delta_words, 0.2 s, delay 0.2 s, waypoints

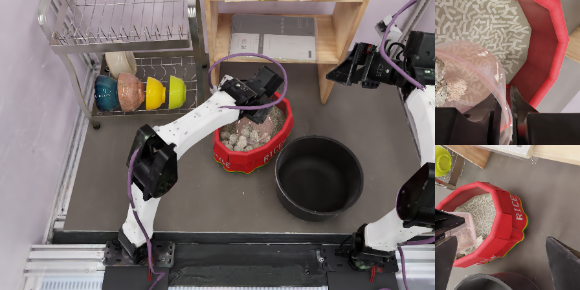R 297 675 572, -59 43 68, 77 54 34, 85. L 101 793 542, 11 81 57, 55 -53 65, 6. Camera 950, -4 88 48, 100 4 0

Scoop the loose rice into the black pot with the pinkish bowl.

R right 0 tipaway 1 tipright 1 L right 3 up 16 near 1 tipnear 4 cw 14 tipleft 16 close 6
